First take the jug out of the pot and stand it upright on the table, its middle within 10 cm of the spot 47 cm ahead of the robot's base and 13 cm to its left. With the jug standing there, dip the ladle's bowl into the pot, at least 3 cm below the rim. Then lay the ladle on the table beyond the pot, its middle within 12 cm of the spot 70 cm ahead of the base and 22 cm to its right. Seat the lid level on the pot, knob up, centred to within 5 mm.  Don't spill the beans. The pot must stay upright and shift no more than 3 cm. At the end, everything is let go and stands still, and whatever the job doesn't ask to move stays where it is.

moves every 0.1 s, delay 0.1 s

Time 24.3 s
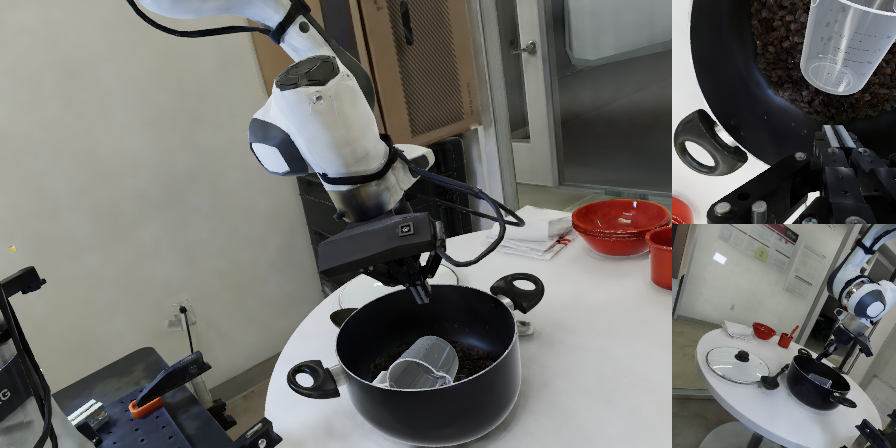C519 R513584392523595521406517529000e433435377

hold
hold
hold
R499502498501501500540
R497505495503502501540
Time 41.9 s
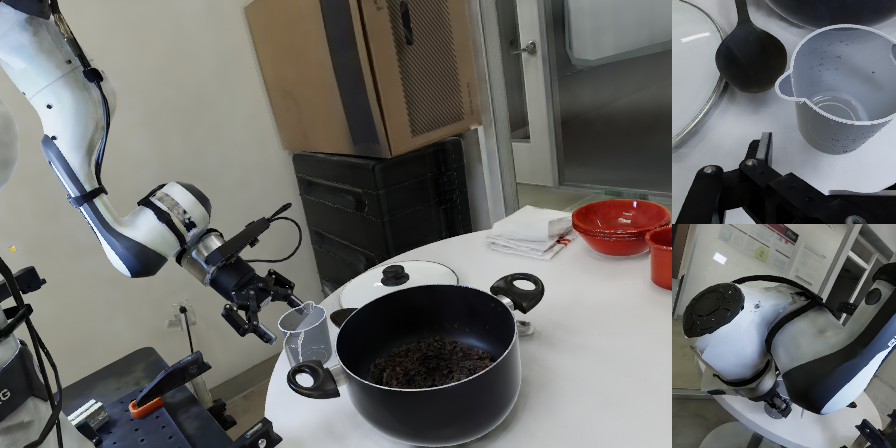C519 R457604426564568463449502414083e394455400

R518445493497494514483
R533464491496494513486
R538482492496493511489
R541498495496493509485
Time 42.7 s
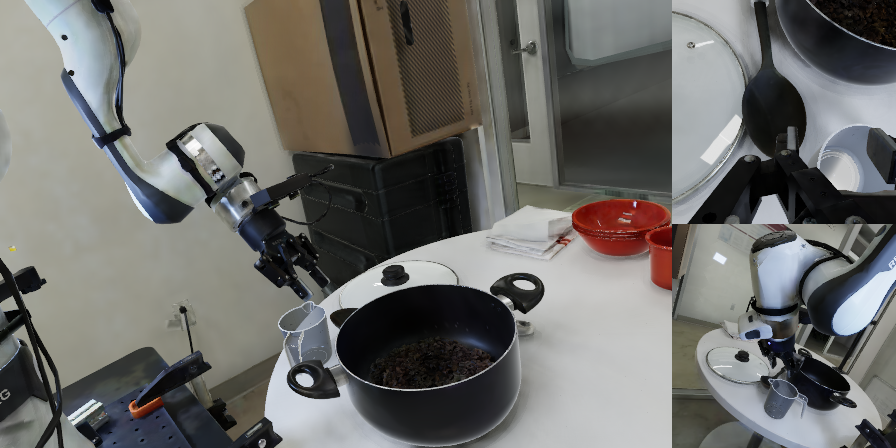C519 R474590425550579465457488411049e410441391

R545515509497491506490
R534513508497493504500
R527512508497494504486
R521511509498494504486
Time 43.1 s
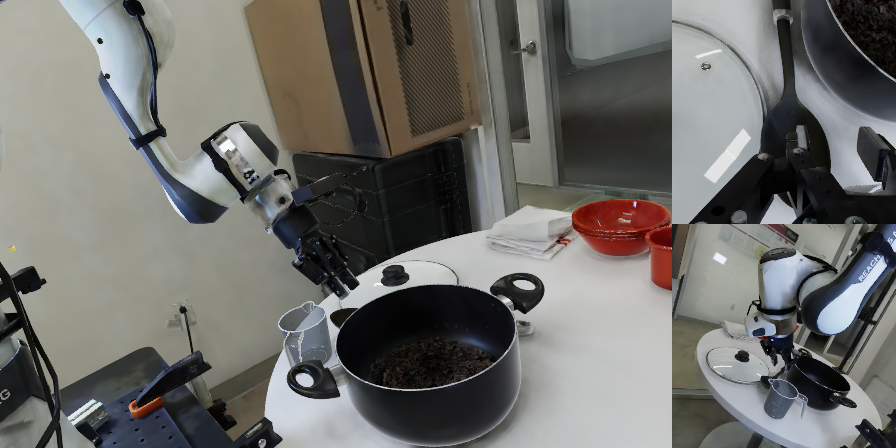C519 R487593425548581466462484409036e417445393

R519509509498495504489
R517508508498495503500
R515508507499496503500
R512507507499497503500
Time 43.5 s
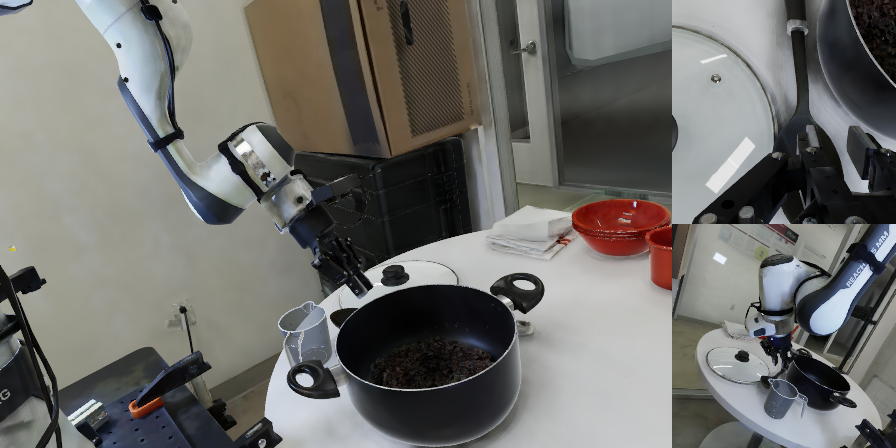C519 R493595426547582467466482408023e421447394

R510507506499497503500
R509506506499497503500
R508506506499497503500
R507506506499497503500
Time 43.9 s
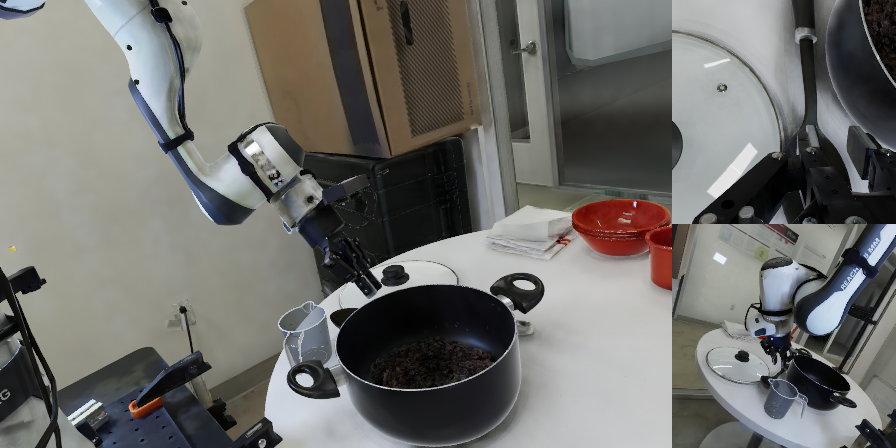C519 R496596426546582467467481407023e423449395

R504506506499498503500
R501505506499498503500
R500504505
R499503505
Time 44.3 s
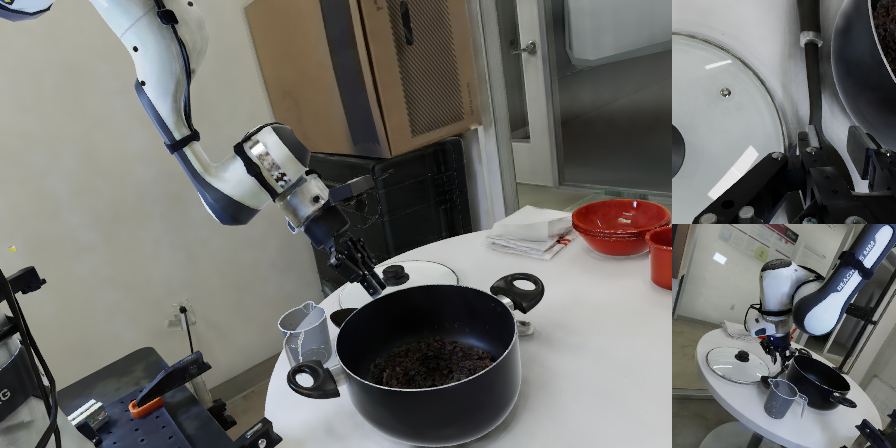C519 R498597427546583467468481407023e425450395

R499503504
R498503504
R499503503
R500502502
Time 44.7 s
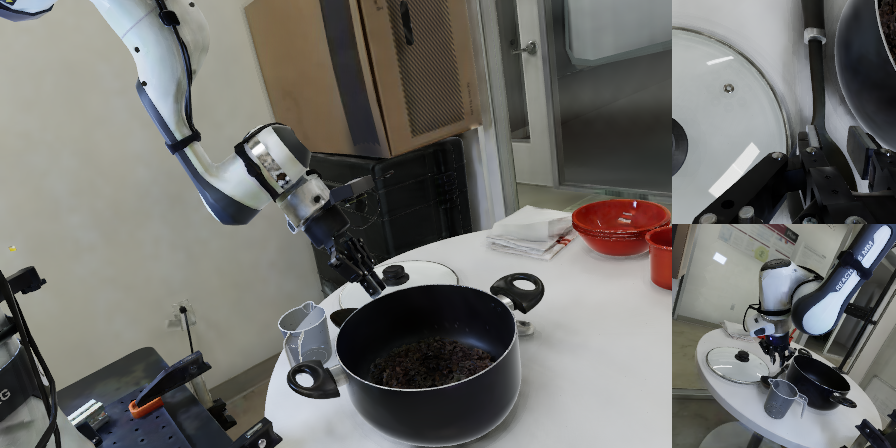C519 R498597428545583468470480407023e425450395

hold
hold
hold
R499498498
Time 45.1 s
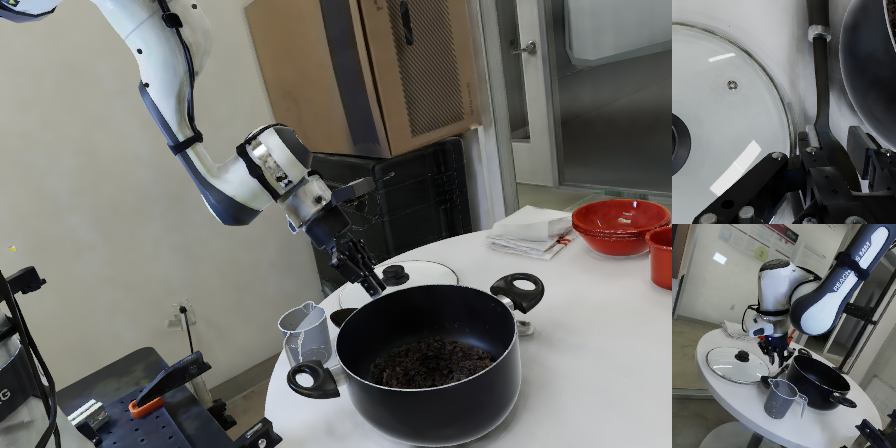C519 R498598428545584468470480407023e426450395

R499498498
R499498498
R499498498
R499498498
R499498499
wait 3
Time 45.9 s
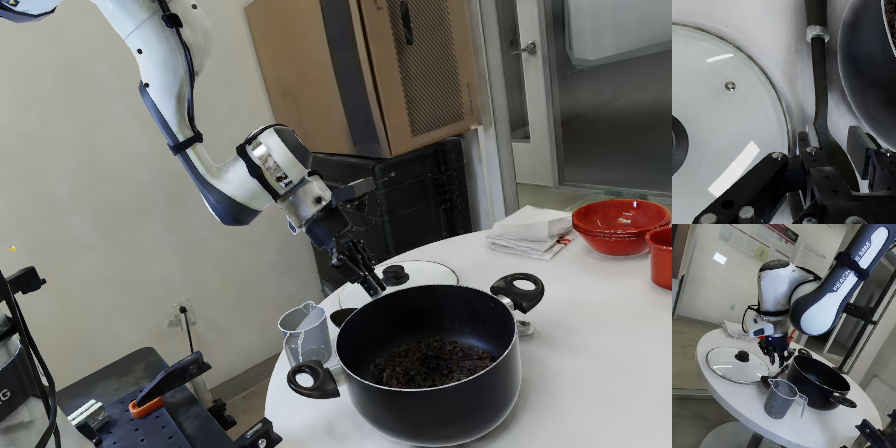C519 R498598428545583467470479407023e426450395

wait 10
R503506496
R506511494498500499500
R511519490
R516526488497499499500
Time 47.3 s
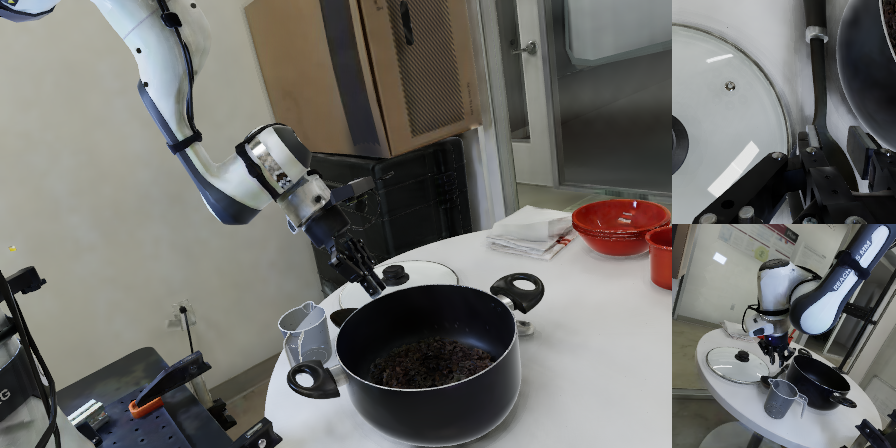C519 R498598428545583467470479407023e426451395

R519531488497499499500
R521533491
R519527497
R518525499
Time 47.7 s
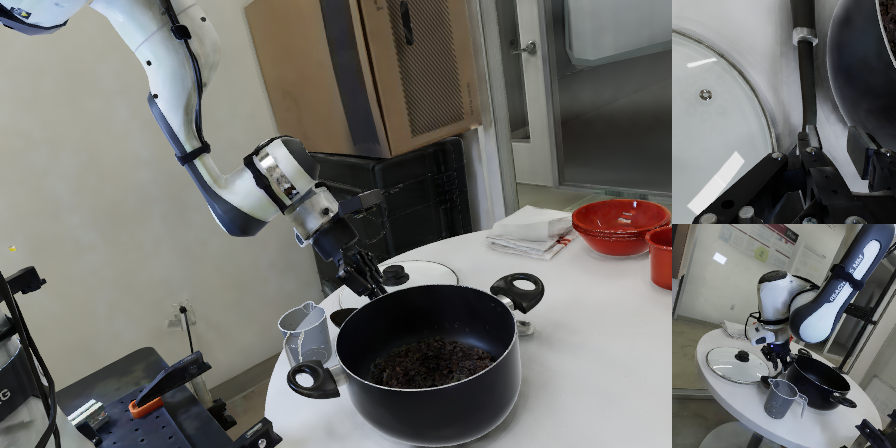C519 R500602423544582463469475408023e427454397

R516523501502497500500
R515522502502497500500
R513519502502497500500
R513519502502497500500
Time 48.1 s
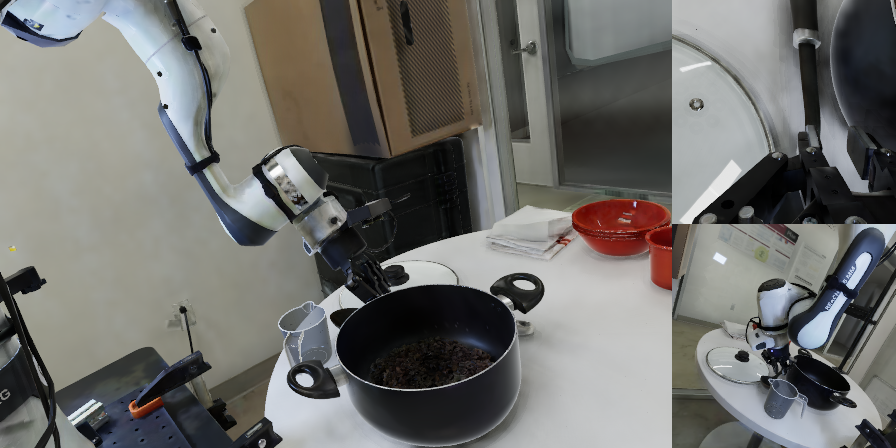C519 R503606421544581462468474409023e429458399

R512518502502497500500
R512517503502497500500
R512518502502497500500
R512520500502497500500
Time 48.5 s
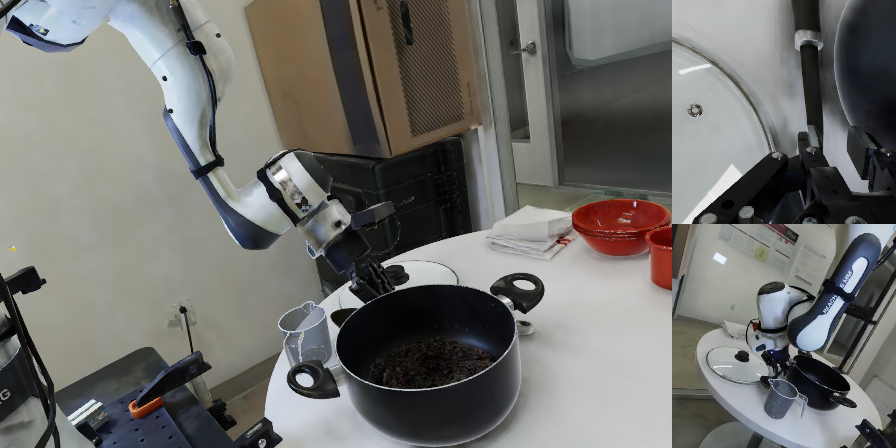C519 R504608421545581462468474409023e430460400

R511520500502497500500
R510520499502497500500
R508520499502497500500
R508520499502497500500
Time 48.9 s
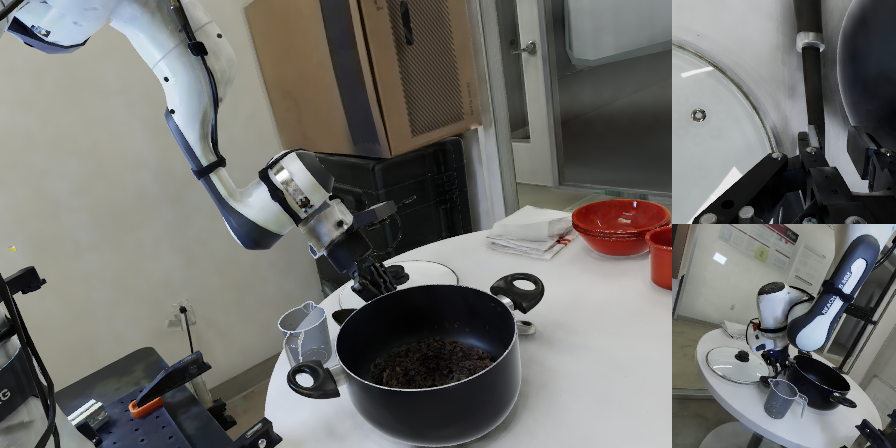C519 R505608421545581462468475409023e430460400

R508520499502497500500
R507520499502497500500
R507520499502497500500
R507520498501497500476
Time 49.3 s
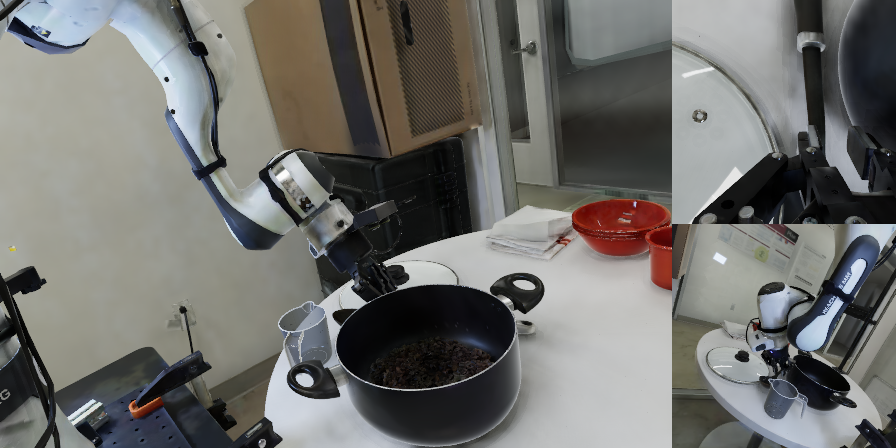C519 R505608421545581462468475409023e430460400

R507520498501497500476
R507520498501497501479
R506519498501497501489
R505519498502497501500
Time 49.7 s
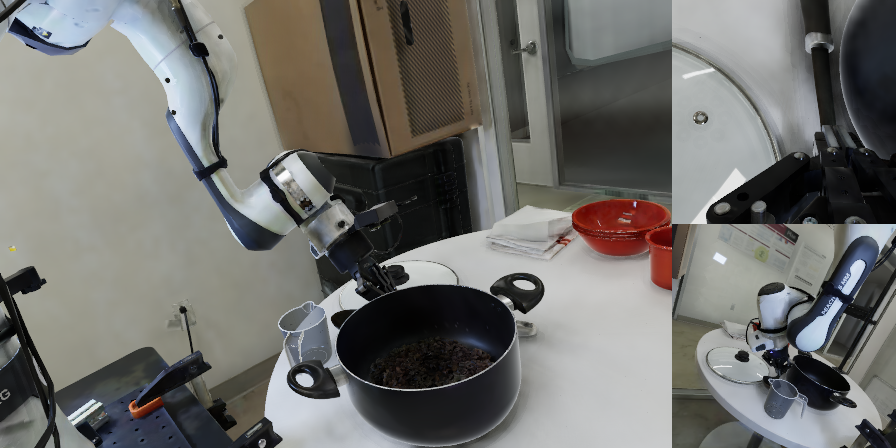C519 R506609421545581462468475408000e430460400

R505518498501497501500
R505518498
R504518497
R504518497
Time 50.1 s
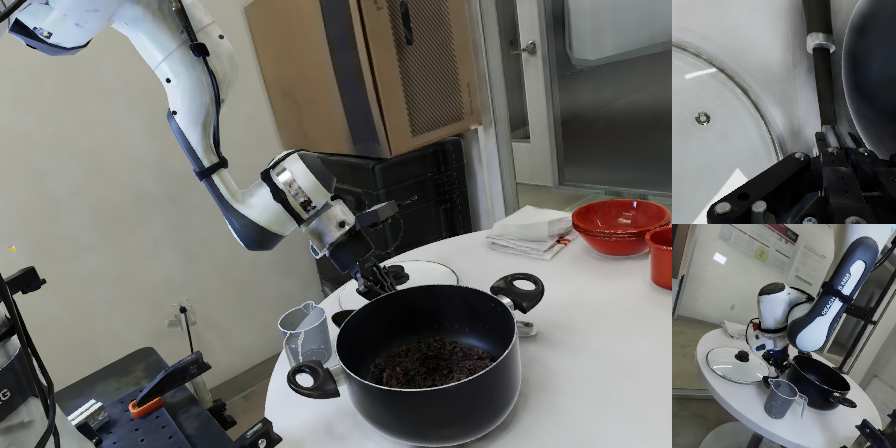C519 R506609422545581463469476408000e430460400

R504518497
R504518497
R504518497
R504518497
R504518497
R504518497
R504518497
R504518497
R504518497
R504518497
R504509499
R504500502
R504494503501498501529
R504488504501498501529
R504488504501498501526
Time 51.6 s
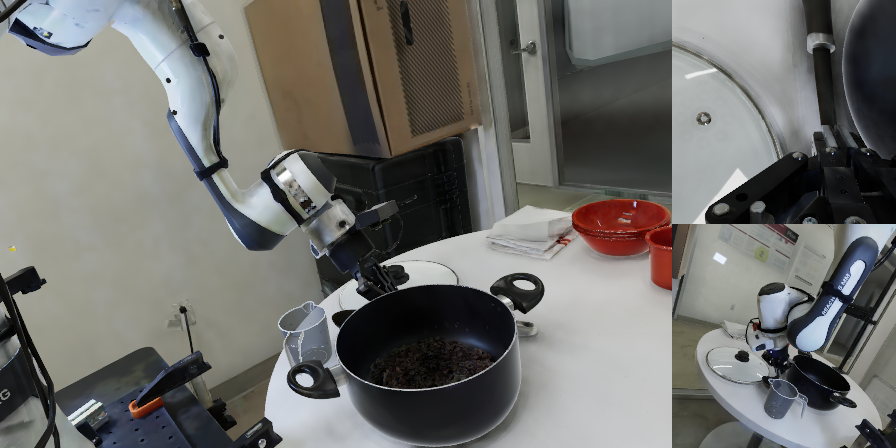C519 R506609422545581463469476408007e430460400

R503489504501498501516
R502491503500498501507
R501493501
R501494501
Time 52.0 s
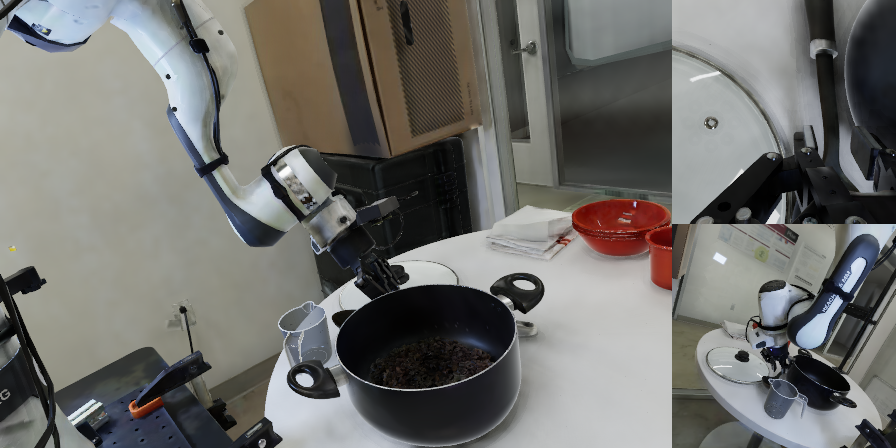C519 R507607423545581464469476408029e430459399

R501495500
R500496500
R499498499
R498499498
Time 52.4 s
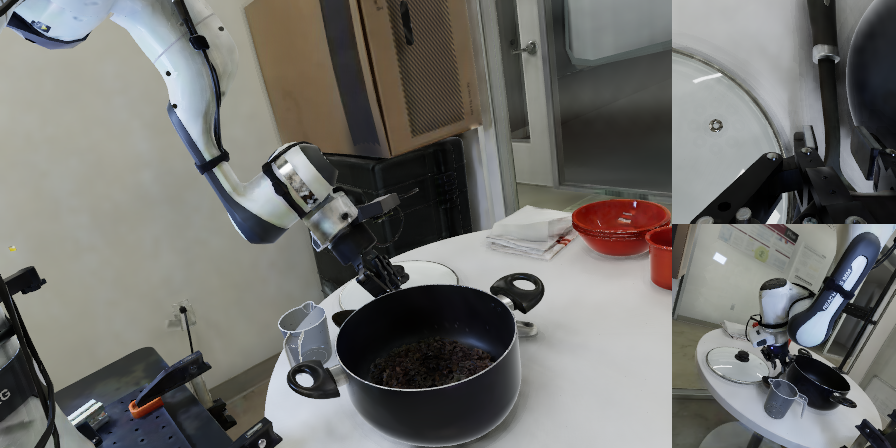C519 R508606423545582465470476407029e431459399

R498500498
R498500499
hold
hold
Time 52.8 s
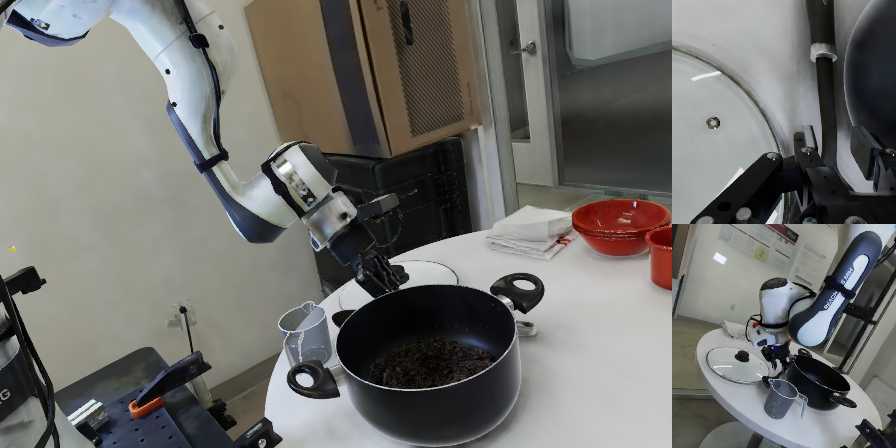C519 R507606423545582464471476407029e431458398

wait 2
R493500501503501501500
R486500502505501502500
R475500505509501504510
R469501507511502505510
R472501506511502505507
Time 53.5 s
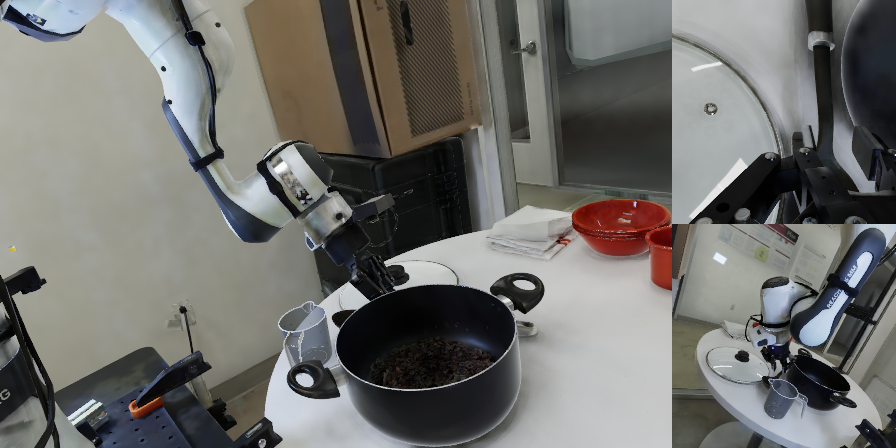C519 R504606423544583465471476407031e431457398

R475501506513502506520
R478501505514503507520
R481501504514503507520
R485501503512503507512
